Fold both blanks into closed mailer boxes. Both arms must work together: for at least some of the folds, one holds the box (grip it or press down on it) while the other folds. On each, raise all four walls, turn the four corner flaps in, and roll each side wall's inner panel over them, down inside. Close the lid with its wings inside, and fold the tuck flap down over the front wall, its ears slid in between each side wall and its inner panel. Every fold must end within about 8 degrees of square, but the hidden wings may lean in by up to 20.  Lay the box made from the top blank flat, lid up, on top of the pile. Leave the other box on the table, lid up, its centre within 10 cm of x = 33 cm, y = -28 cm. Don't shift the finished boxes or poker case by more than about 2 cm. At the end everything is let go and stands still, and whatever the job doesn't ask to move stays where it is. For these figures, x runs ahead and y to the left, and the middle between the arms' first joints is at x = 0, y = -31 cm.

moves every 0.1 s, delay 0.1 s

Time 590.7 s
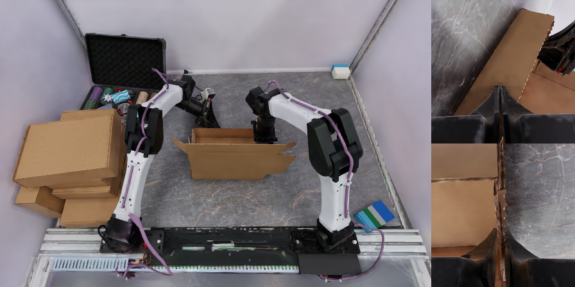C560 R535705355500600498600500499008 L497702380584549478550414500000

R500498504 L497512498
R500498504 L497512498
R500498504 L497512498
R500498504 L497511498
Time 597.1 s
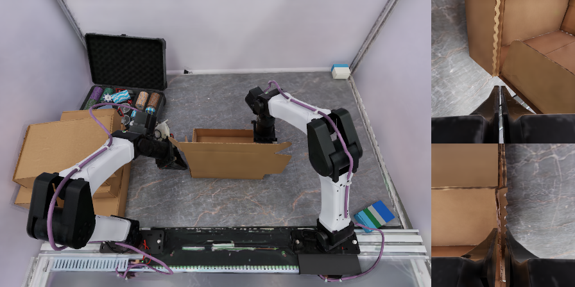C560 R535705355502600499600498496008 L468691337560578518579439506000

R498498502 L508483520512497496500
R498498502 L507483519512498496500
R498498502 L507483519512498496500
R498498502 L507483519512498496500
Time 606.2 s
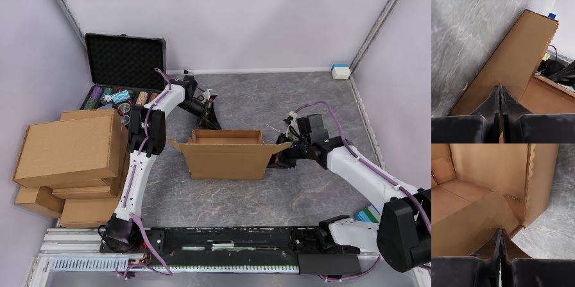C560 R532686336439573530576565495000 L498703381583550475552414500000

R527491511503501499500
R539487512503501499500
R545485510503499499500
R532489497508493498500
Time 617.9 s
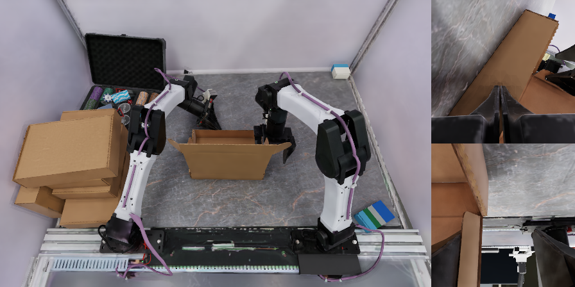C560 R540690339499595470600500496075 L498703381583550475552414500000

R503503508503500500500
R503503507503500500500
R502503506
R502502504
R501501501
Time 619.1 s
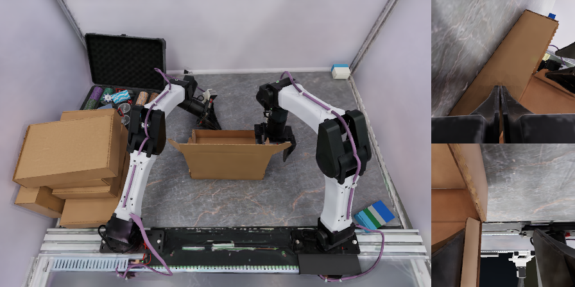C560 R540690341499596474600500496075 L498703381583550475552414500000

R488497515
R493501508496501499500
R496502504495501498500
R496501503495501498500
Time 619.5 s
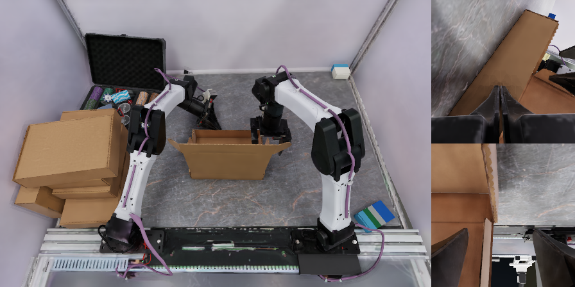C560 R537689346498597477600502497075 L498703381583550475552414500000

R495500506495501498500
R495500507496501498500
R496501506495501498500
R497501504495501498500
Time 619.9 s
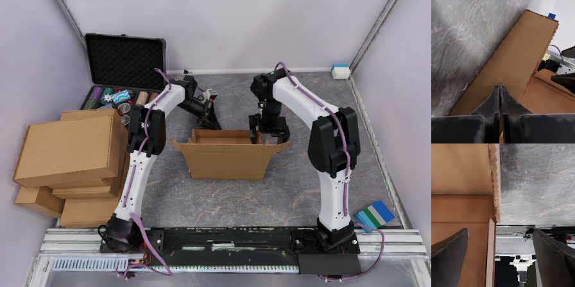C560 R536688349498597477600502497075 L498703381583550475552414500000

R498502501495501498500
R499503499495501498500
R499504497496501498500
R499504498496501499500
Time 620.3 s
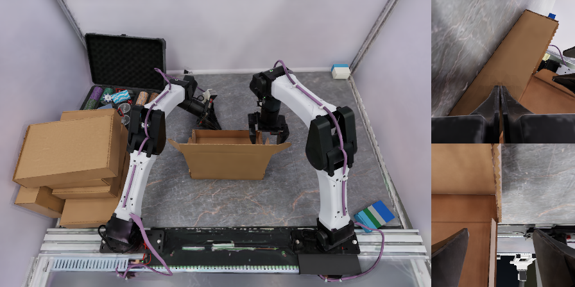C560 R536687350498597476600501497075 L498703381583550475552414500000

R499504499496501499500
R499504499496501499500
R498504499497501499500
R498502499
hold
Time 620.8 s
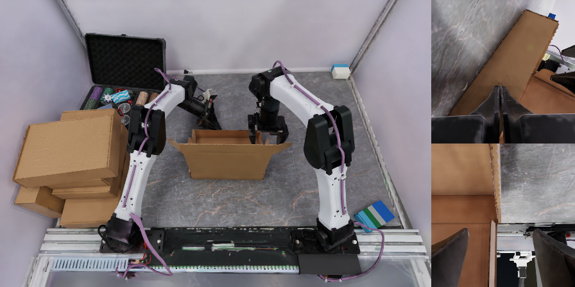C560 R536688350499596473600500497075 L498703381583550475552414500000

R499499499
hold
hold
hold
R496501497499500500471
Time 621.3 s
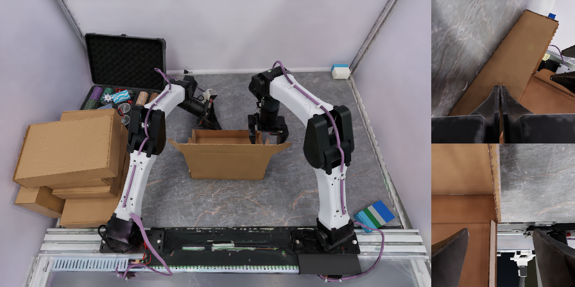C560 R536688349499596473600500497075 L498703381583550475552414500000

R494502495499500500471
R492504493498500500478
R490505491
R489506487497499500500
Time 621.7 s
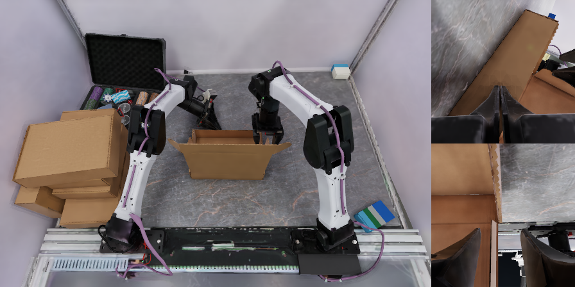C560 R535688349500596473600499495047 L498703381583550475552414500000

R488507482496499500500
R489509480495500501500
R490508480496500501500
R491505486
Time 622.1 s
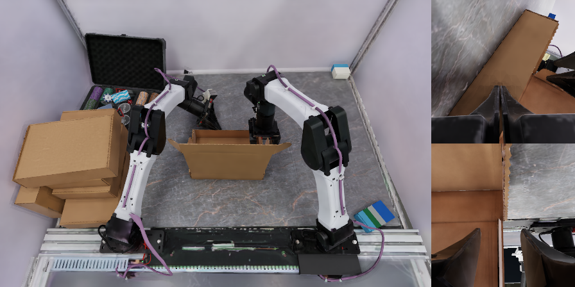C560 R532690344501595468600497496047 L498703381583550475552414500000

R490502492
R488499496502500503500
R488498498502500503500
R487498498502500503500
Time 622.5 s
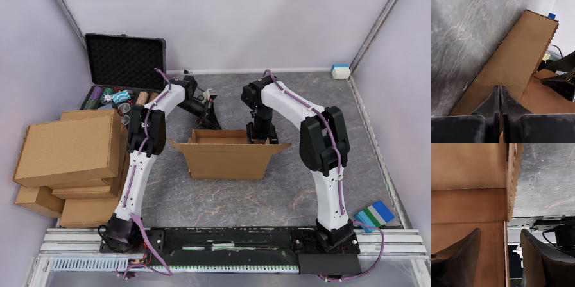C560 R531691342501594466600497496047 L498703381583550475552414500000

R486498499502500502500
R485498500502499502500
R487498501502499502500
R491499501
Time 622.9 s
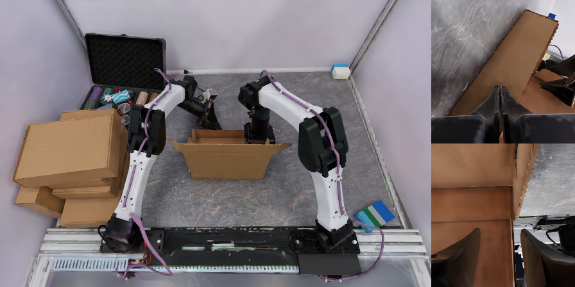C560 R528691342501595467600498496047 L498703381583550475552414500000

R495501499
R496502499
R496501499
R496501499
R496501499
R497501499
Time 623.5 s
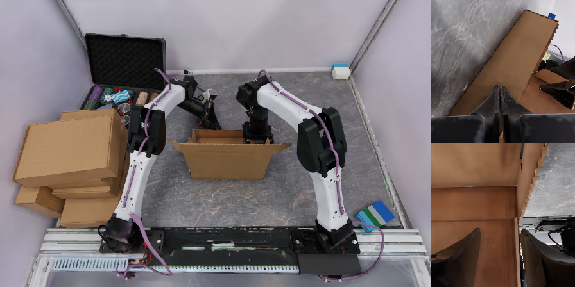C560 R527691342500595468600498496047 L498703381583550475552414500000

R498500500
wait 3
R497500501
R494500501
R494500501
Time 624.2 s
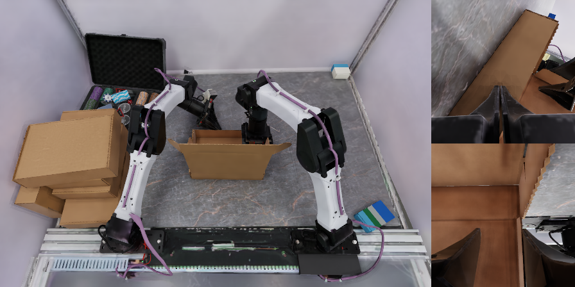C560 R526691342500595467600499496047 L498703381583550475552414500000

R495501500
R498501499
hold
hold
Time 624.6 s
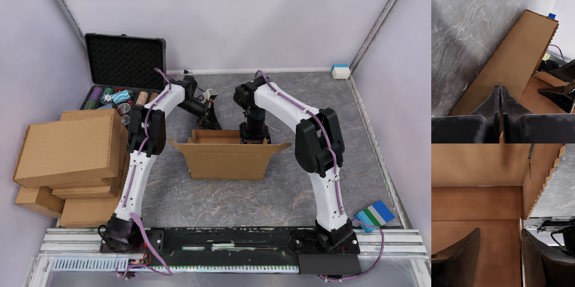C560 R525691342500595468600499497047 L498703381583550475552414500000

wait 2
R504500501
R508499503
R511497510502500500500
R513495516504500500500
R511489525507500500500
R510485531509499499500
R502475525514495501500
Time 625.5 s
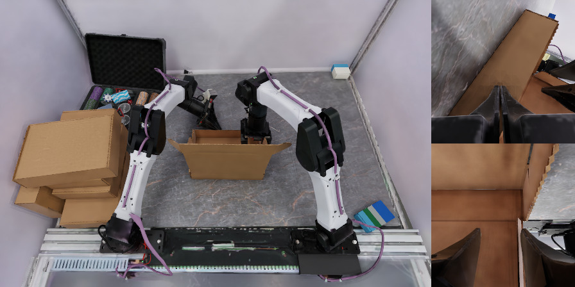C560 R525689347497596472600502495047 L498703381583550475552414500000

R495467517518491501500
R490457508522488503500
R483445507527486505500
R477431506534484509500
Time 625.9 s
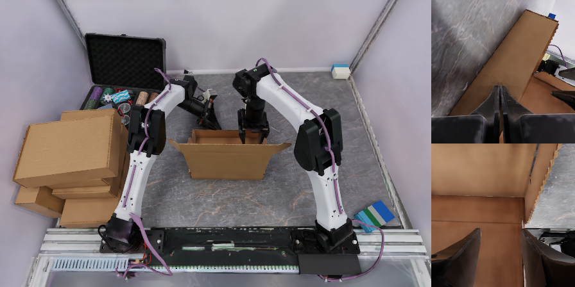C560 R521682351496599486600504502047 L498703381583550475552414500000

R475425509540484512500
R474423506543484514500
R472423505545484515500
R472425499545485516500
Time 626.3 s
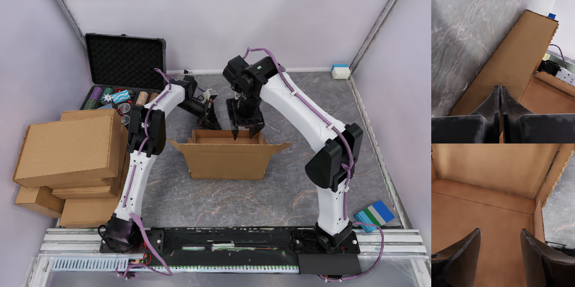C560 R513663350485598514597513519047 L498703381583550475552414500000

R470426497546485518500
R471427493546487520460
R471425490546488522460
R472426486544489524465
